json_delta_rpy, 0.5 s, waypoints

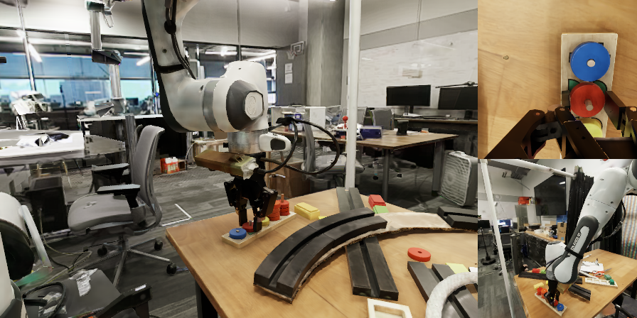R 469 155 27, 0 0 -100, -11 99 0, 36. Camera 68 -301 305, 62 76 -21, 77 -64 -2

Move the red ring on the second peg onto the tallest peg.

{"arm": {"position": {"x": -2.7, "y": -1.3, "z": 25.4}, "rotation": {"roll": -0.3, "pitch": 0.3, "yaw": 0.0}, "grip": 0.00}}
